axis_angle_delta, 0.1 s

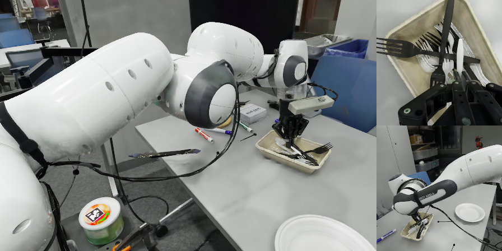R 770 128 60, -4 -16 -99, -97 26 0, 8. Camera 100 -328 572, 44 75 -49, 85 -53 -6

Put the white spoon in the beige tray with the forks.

gripper: 0.3
